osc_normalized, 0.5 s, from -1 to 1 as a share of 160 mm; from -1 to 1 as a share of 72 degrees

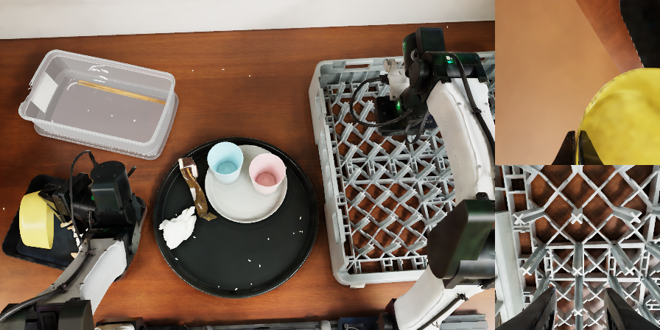R 384 -270 161, 12 1 -99, 1 -100 -1, 33. L 278 404 150, 32 93 -21, -52 -2 -85, 4. Camera 33 28 902, 36 -1 -93, -4 -100 0

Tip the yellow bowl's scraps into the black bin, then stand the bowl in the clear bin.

[0.000, 0.000, 0.000, 0.000, 0.000, 0.000, 0.33, 0.000, 0.003, 0.002, -0.001, -0.001, -0.001, 1.00]
